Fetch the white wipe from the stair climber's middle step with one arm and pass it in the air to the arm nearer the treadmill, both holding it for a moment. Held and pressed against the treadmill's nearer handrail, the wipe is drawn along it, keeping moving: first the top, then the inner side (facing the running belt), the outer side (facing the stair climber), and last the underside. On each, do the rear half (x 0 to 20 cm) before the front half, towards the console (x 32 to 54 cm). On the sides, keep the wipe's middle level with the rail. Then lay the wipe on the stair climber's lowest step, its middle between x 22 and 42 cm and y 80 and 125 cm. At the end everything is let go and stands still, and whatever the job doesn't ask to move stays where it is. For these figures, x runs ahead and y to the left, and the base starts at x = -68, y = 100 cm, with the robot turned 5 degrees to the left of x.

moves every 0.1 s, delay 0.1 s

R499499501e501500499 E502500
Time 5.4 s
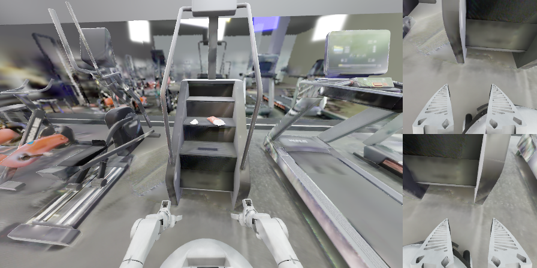C530 R568716346501588548600498502118e554609229 L450718345501588548600499501119e439609230 E500530

R496497502501500502500e502500497
R492493504503500504500e504500494
R488488507505500507500e507499490
R486484507507501508500e510499486
R484478508508501509500e512498483
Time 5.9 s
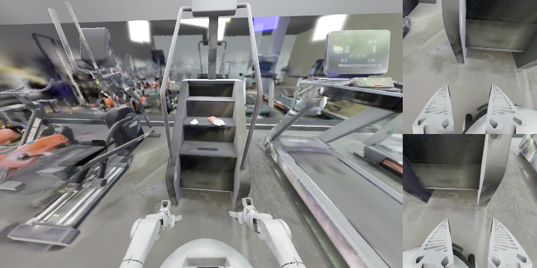C530 R563712348495585552600505501118e556609227 L450718345501588548600499501119e439609230 E500530

R482472507508501511500e514498482
R479466508509501513500e516497480
R480460508510501514500e518495478
R479453507511501515500e519494476
R477447505511501516500e520492475
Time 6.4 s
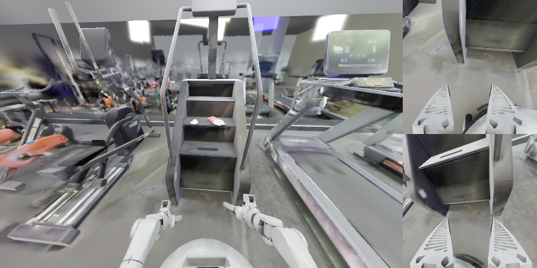C530 R551695354477572566596528502118e563607218 L450718345501588548600499501119e439609230 E500530

R475441503511501517500e521491475
R476436500510502519500e522489475
R478433497509502520500e522487475
R480432494508502520500e522486475
R481431492507503520500e523484476
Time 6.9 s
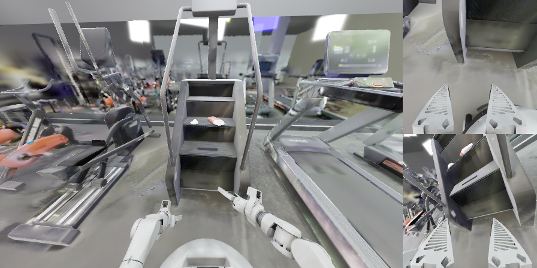C530 R537661356459547578581559507118e573603206 L450718345501588548600499501119e439609230 E500530

R484431490506503521500e523483477
R486434488504502522500e522482479
R488438486502502521500e521482481
R490442486501503521500e521481482
R493448486499503521500e520481483
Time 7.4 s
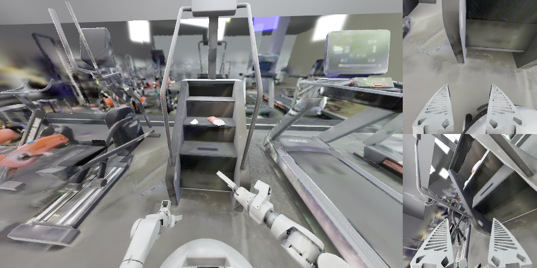C530 R529626352449521583552585510118e584595196 L450718345501588548600499501119e439609230 E500530

R494455486497502520500e519482486
R495461487496502518500e517482488
R497468488495502516500e516483489
R498475489495502515500e514484491
R498480490495502513500e512486492
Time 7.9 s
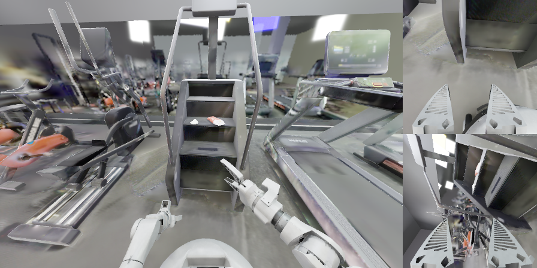C530 R526604346448508585521598503118e592587190 L450718345501588548600499501119e439609230 E500530

R498485491495502511500e510488494
R498489493495501509500e508490495
R498494494496500507500e506493497
R499497496498500503500e504495498
Re502498499
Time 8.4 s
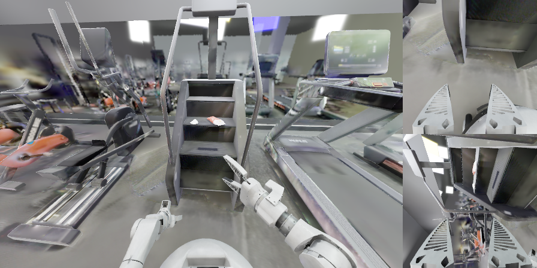C530 R525597343448506585505600496118e596582188 L450718345501588548600499501119e439609230 E500530

hold
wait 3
L502490512502500501500e503501503
L506462542509498504500e509502511
L511421578517496507500e518504521
L514379603524493507500e527504531
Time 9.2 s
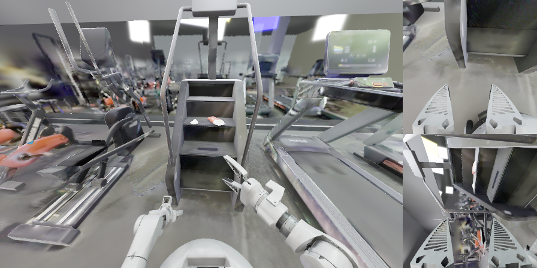C530 R525597342449506586505600496118e596581188 L451708355496584554600503503119e441609232 E500530

L508415568517495504500e518502522
L505396564519493504500e520501524
L498352569525487505500e528499532
L501386551520491502500e521499525
L493391533518490501500e520497523
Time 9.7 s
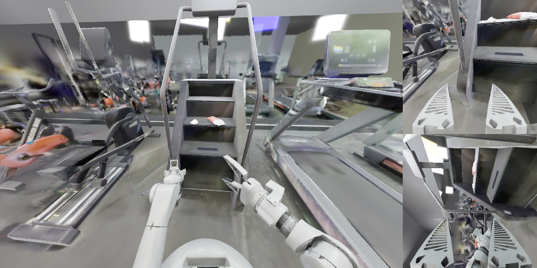C530 R526597342449506586505600496118e596581187 L454651391480558579598508519119e453610245 E500530

L486372525521486501500e524495527
L486367519522486498500e524493528
L488418506513491498500e515495519
L494466501505496499500e507497509
L498492501
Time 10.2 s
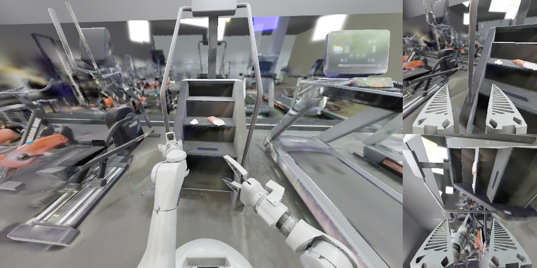C530 R525597342449506586505600496118e596581188 L449602399465535587593500538119e461608255 E500530

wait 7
B505500499
B510501497
B515502496
B519502495
B521503494
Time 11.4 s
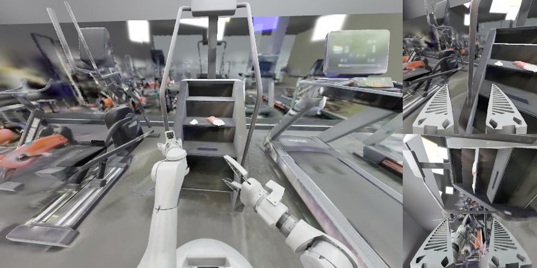C530 R526597343449506586505600496118e596581188 L448601400464534587592500538119e462608256 E500530

B522503495
B522503495
B522503495
B522503494
B522504494
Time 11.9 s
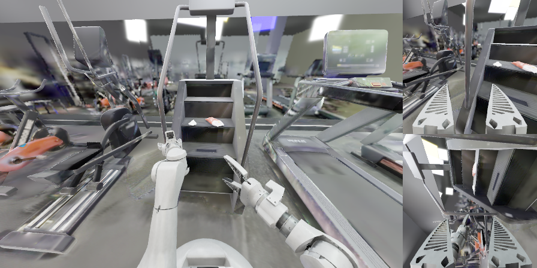C530 R525600341450506586505600496118e593584185 L448604399465534587593500537119e460611255 E500530

B522504494
B522504494
B522504494
B522503494
B522503494
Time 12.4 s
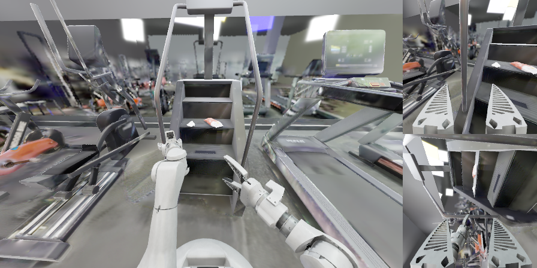C530 R526598344448506585505600496118e599582190 L448602400463534586592500540119e463608256 E500530

B522503495
B522504495
B522504495
B522504494
B522504494
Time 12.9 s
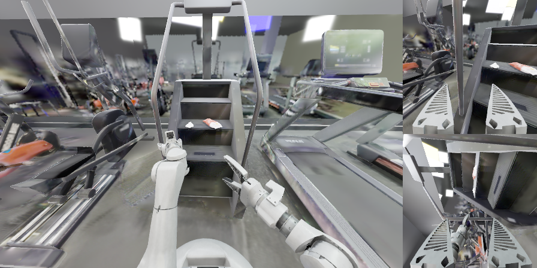C531 R525599340449506586505600496118e596583185 L449603397464534587593500538119e461610253 E500530

B522503494
B522503494
B522503494
B522504494
B522504495
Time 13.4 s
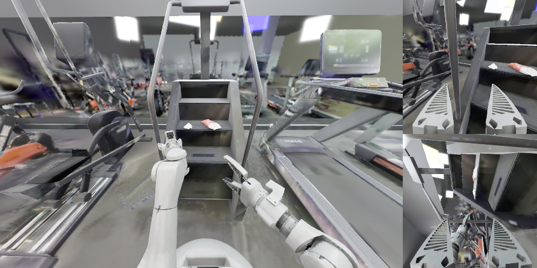C530 R524601344449506586505600496118e594585189 L448605402465534587593500538119e460612257 E500530

B522504495
B522504494
B522504494
B522503494
B522503494
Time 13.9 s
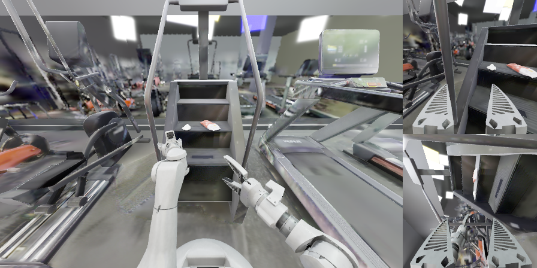C530 R520597342448506585505600496118e591581187 L442601399464534587592500539119e456608255 E500530

B522503494
B522504495
B522504495
B522504495
B522504494
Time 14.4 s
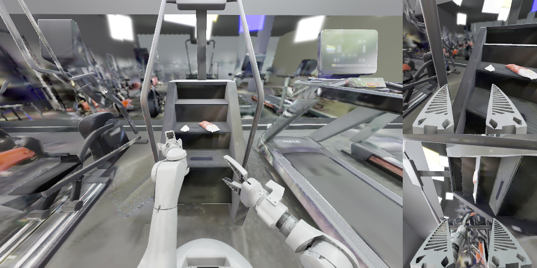C530 R526597345449506586505600496118e596581189 L449601402465534587593500538119e462608258 E500530

B522504494
B522504494
B522503494
B522503494
B522503494
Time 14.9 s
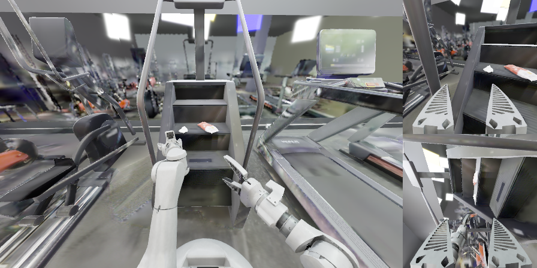C532 R526604341448506585505600496118e597588186 L449608398464534587592500539119e462614254 E500530

B522503494
B522503495
B522504495
B523504495
B523504494
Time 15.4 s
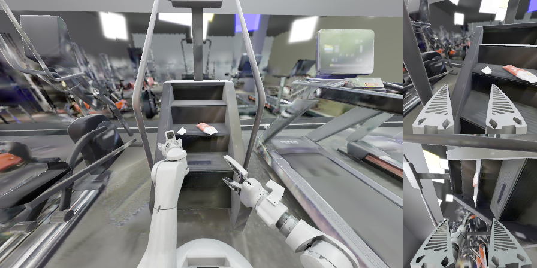C530 R525597342448506585505600496118e597581188 L447601399463534586592500539119e462608255 E500530

B523504494
B522503494
B522503494
B522503494
B522503494
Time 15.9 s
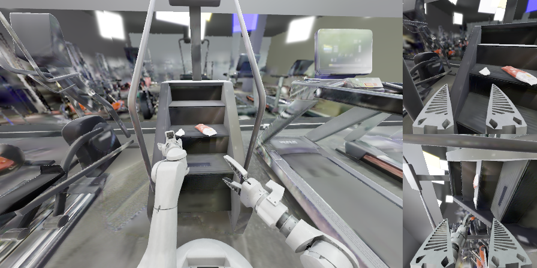C530 R527598342449506586505600496118e597582187 L450602400465534587593500538119e463608255 E500530

B522503494
B522503495
B522503495
B522503494
B522503494
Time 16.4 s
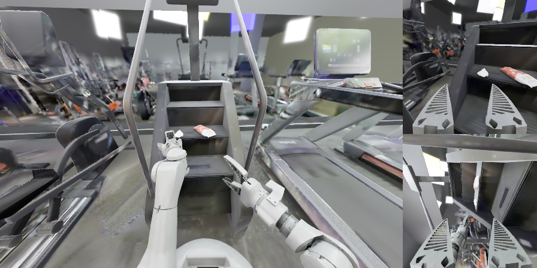C530 R523602343448506585505600496118e594586188 L445606400464534587592500539119e459612256 E500530

B522503494
B522503494
B522502495
B522502495
B522502494
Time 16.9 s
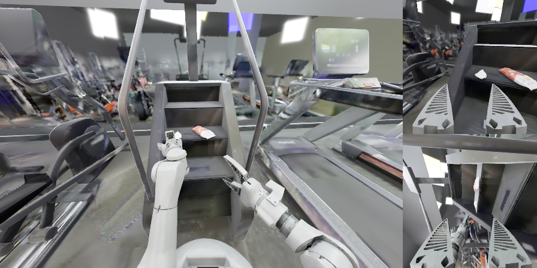C530 R525595342448506585505600496118e596579188 L447599399464534587592500539119e461605255 E500530

B522502494
B523502494
B523502494
B523502494
B523502494
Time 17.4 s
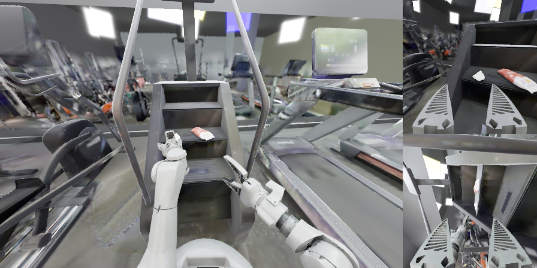C529 R522595346449506586505600496118e592579191 L445599403464534587592500538119e458606259 E500530

B522501495
B522501495
B522501494
B522502494
B522502494
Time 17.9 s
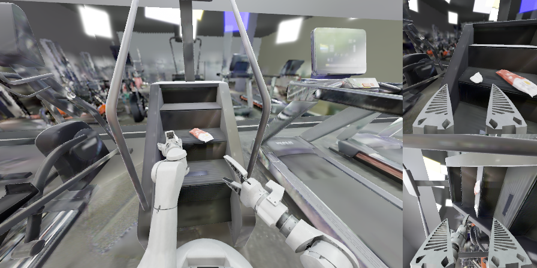C531 R526602338448506585505600496118e597586183 L449606395464534587592500539119e462613251 E500530

B522502494
B523502494
B523501495
B523501495
B523501494
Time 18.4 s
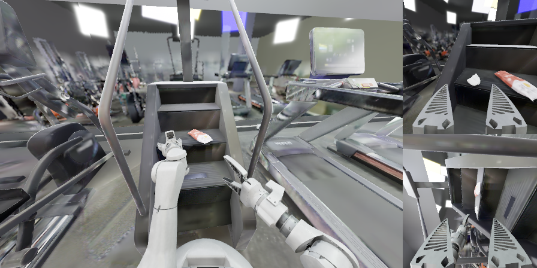C530 R528599342448506585505600496118e600583187 L450603398463534586592500539119e465609254 E500530

B522502494
B522502494
B522502494
B522502495
B522502495
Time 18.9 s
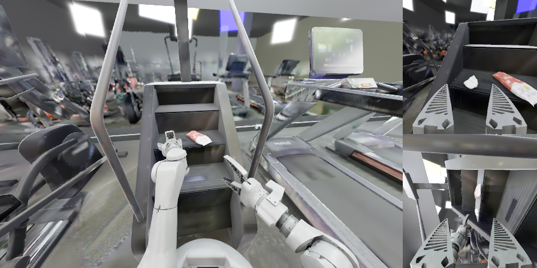C530 R529600346449506586505600496118e600584191 L452604403464534587592500538119e465610259 E500530

B522501494
B522501494
B523501494
B518501496
B513501498
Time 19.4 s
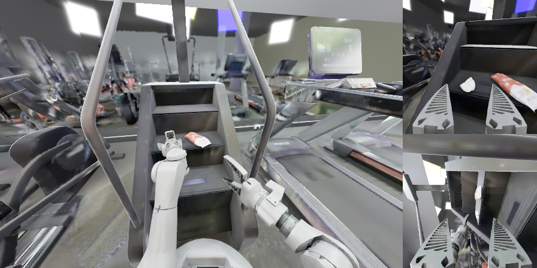C530 R525598344449506586505600496118e596582189 L448602401464534587592500539119e462608257 E500530

B508500499
hold
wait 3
L500500501e499500501
L498502506501499501500e498500503
L496504513501498502500e498499506
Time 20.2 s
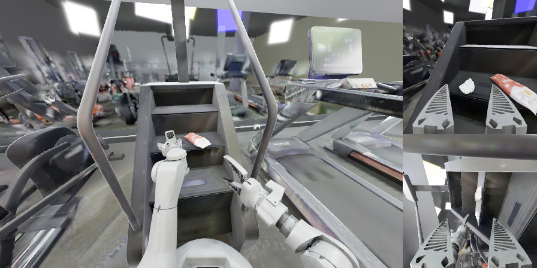C531 R524600344448506585505600496118e596584189 L447605400463534586592500539119e461611257 E500530

L492505520503497503500e498498510
L490506525504496503500e498498512
L488508528504495504500e497497515
L486509530505494504500e497496518
L486510531506494505500e497495518
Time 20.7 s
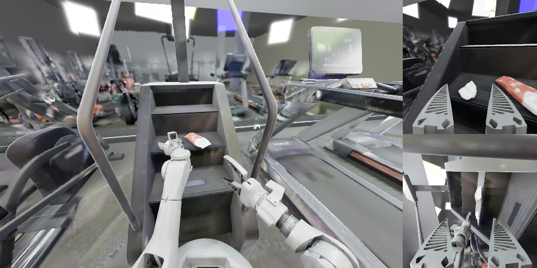C531 R524600344448506585505600496118e596584189 L442610411456529585589503545119e460610262 E500530

L486512530506494505500e497494519
L486513528506495504500e496494520
L486513525507495504500e496493521
L487513521507495504500e496492521
L489514518507496504500e496491521
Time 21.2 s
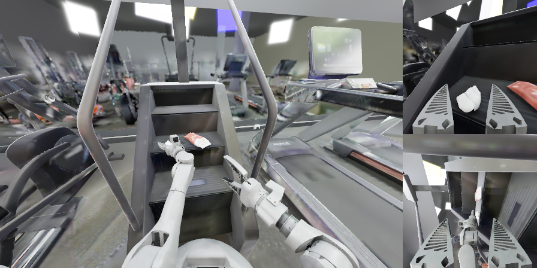C531 R524600344448506585505600496118e596584189 L435618424446517582584505554119e459607271 E500530

L489513514507496503500e496491521
L491513510506496502500e497491520
L492510507506497502500e497491519
L494509505506498501500e497491516
L495508502505498501500e497492515
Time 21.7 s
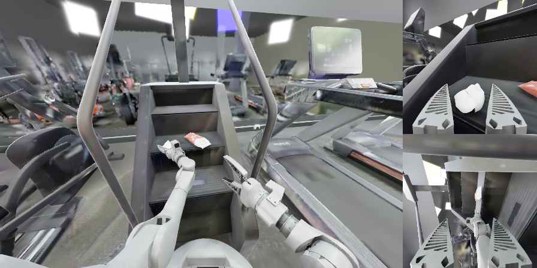C531 R524600344448506585505600496118e596584189 L430627429440507580580503560119e457603280 E500530

L497506500504499501500e498493513
L497504499504499500500e498494510
L497503498503499500500e498495508
L498500500e499497505
L498498500e500499502
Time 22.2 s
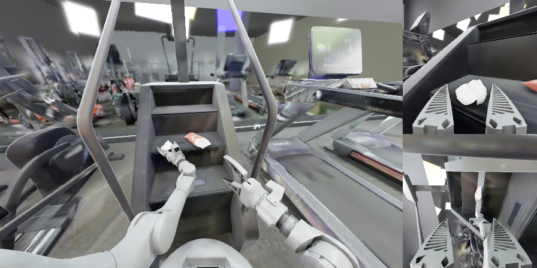C531 R524600344448506585505600496118e596584189 L429631428438503579579501562119e456600285 E500530

L499497500
L500498500
L501499500
hold
hold
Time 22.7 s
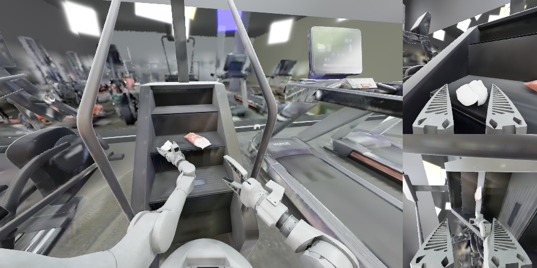C531 R524600344448506585505600496118e596584189 L429630428438502579579500562119e456600285 E500530

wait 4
L500501500
L500502500
hold
L499501501
L498501501
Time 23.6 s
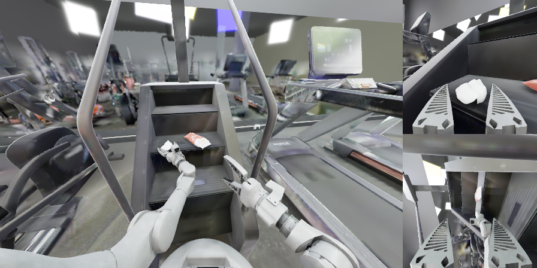C531 R524600344448506585505600496118e596584189 L429631428439502579579500561119e456599286 E500530

L498501500
L498501500
L498502500e495496507
L498502500e494495507
L494502500
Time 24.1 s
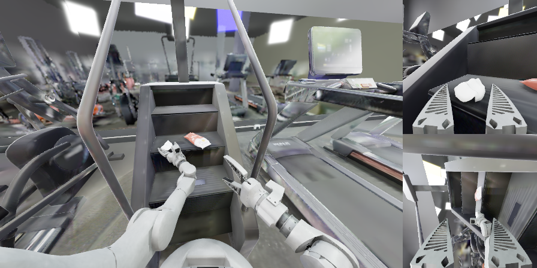C531 R524600344448506585505600496118e596584189 L430632428439502579579500561119e455598287 E500530

L496503500
L498503500
L498504500
L500500500
L500500500500500500500
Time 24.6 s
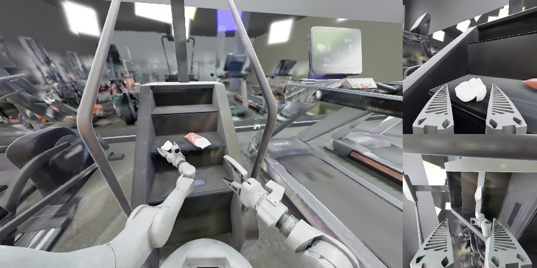C531 R524600344448506585505600496118e596584189 L429632428439501579579500561119e454597289 E500530

L500502499
L499503499
L498501500500500500495
L498501500500500500495
L499501500500500500495
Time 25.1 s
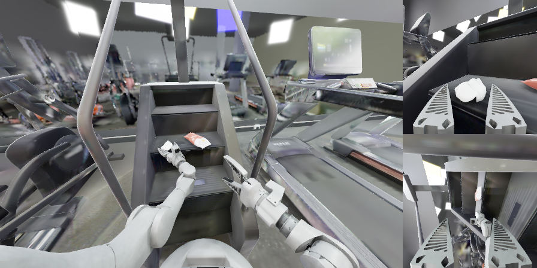C531 R524600344448506585505600496118e596584189 L429632428439501579579501561116e454597289 E500530

L500501500500500499495
L500501500500500499495
L499501500500500500495
L500502499499500500495
L500501500500500500495
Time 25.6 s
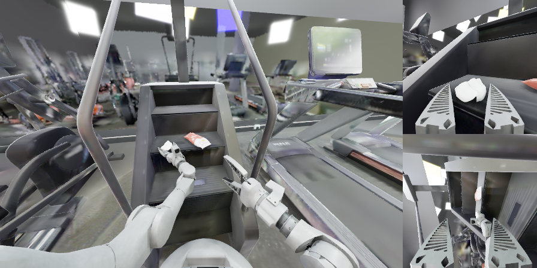C531 R524600344448506585505600496118e596584189 L429632428439501579579500561106e454597289 E500530

L500502500500500500495
L500500500500500500495
L499500500500499500495
L499500500500499500495
L500500500500500500495e501501499
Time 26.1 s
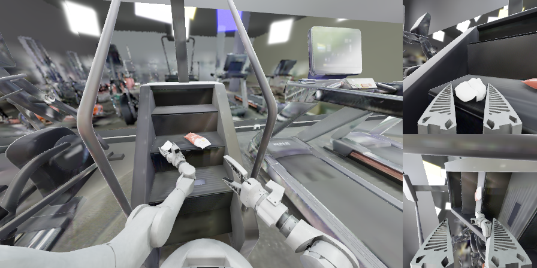C531 R524600344448506585505600496118e596584189 L429632428439501579579500561096e454597289 E500530

L500500500500500500495
L502500500499500500495
L501500500500500500495
L500500500500500500495
L500500500500500500495
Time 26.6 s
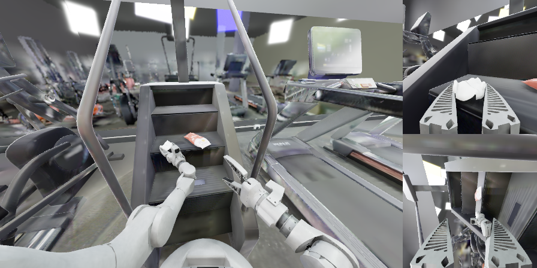C531 R524600344448506585505600496118e596584189 L429632428439501579579500561087e454597289 E500530

L500500500500500500495
L500500500500500500495
L500499500500500500495
L500500500500500500495
L500501500500500500495
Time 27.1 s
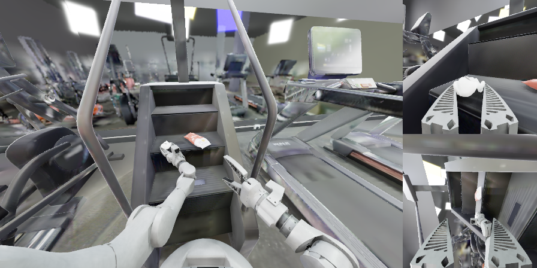C531 R524600344448506585505600496118e596584189 L429632428438501579579500562077e454597289 E500530

L500500500500500500495
L500500500500500500495
L499500500500500500495
hold
hold
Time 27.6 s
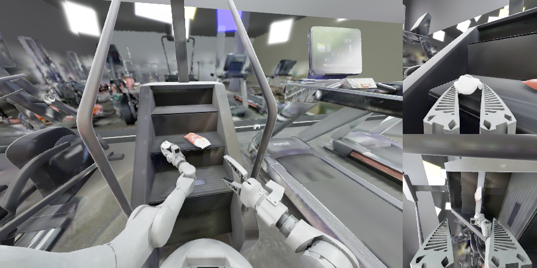C531 R524600344448506585505600496118e596584189 L429632428439501579579500561068e454597289 E500530

hold
hold
hold
hold
hold
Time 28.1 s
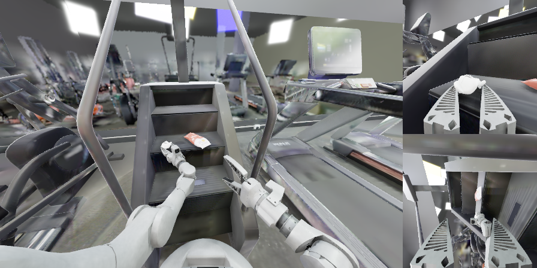C531 R524600344448506585505600496118e596584189 L429632428439501579579500561068e454598287 E500530

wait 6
L500494500
L500488500
L502480497500508500500
L505475495500516500500
L500476488499520500500e470530436
L499478485499520501500e463520445
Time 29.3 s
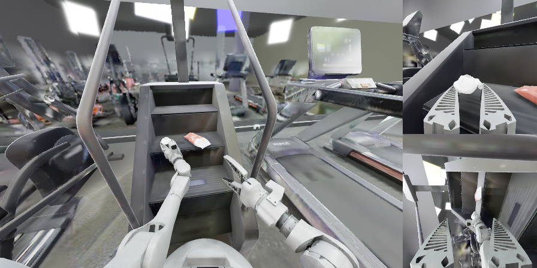C531 R524600344448506585505600496118e596584189 L431622429451501587587499549068e451606275 E500530

L497487489499511502500
L497498494
L500502499
hold
hold
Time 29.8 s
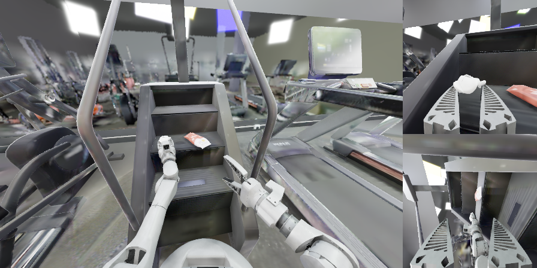C531 R524600344448506585505600496118e596584189 L430617426463501593593501537068e443610262 E500530

L501501500e500500499
L503504498500503499500e498502494
L505506495500507498500e494503486
L504507490500509498500e491504479
L507507485500511498500e489504473
L511507480500514498500e488504468
L514505475500516499500e486503464
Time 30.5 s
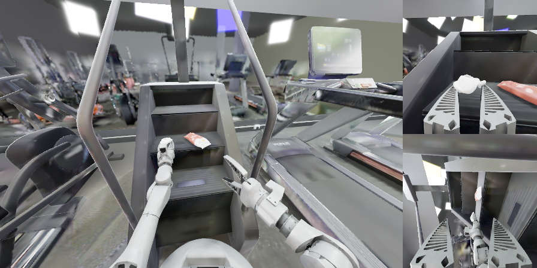C531 R524600344448506585505600496118e596584189 L434620422478502598598497522068e439612254 E500530

L519503469500518499500e485501461
L524499463500519500500e484499460
L528496458500520501500e484496459
L531493453501521501500e484494460
L533491450501521501500e485492461
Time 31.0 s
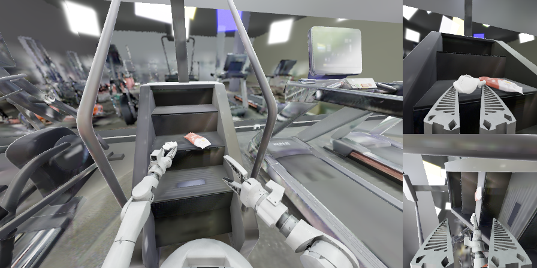C531 R524600344448506585505600496118e596584189 L447618406512501599599496488068e432611235 E500530

L534489448501520502500e486490464
L534487449501519502500e487489467
L531490452500517502500e488489472
L526492459500514502500e491490477
L520494468500510501500e493492483
